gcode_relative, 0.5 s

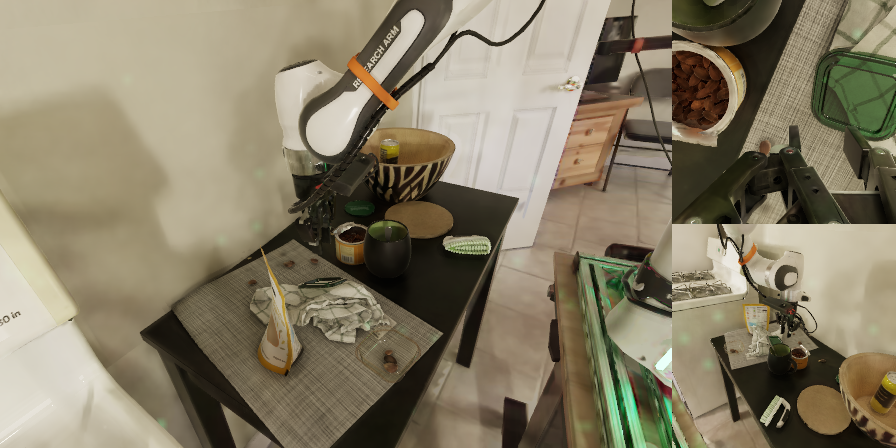R 588 30 101, -6 1 -100, -3 100 1, 39. Camera 282 573 542, 38 -76 -54, -91 -42 -4

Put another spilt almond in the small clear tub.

G91 G1 X33.0 Y-27.9 Z-27.5 A0.0 B0.6 C5.0 S38.2
